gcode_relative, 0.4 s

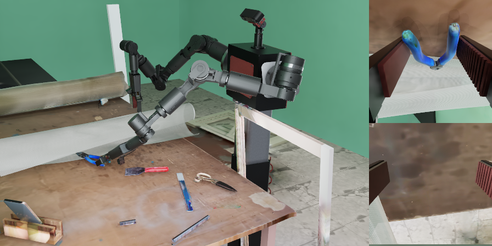R 428 -439 108, -4 -1 -100, 2 -100 1, 86. L 699 -19 22, 43 -70 -57, 85 52 1, 52. Camera 940 1736 842, -32 -88 -34, -94 34 0

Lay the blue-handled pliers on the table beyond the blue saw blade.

T2 G91 G1 X-10.1 Y16.0 Z2.8 A0.0 B0.0 C0.0 S10.6
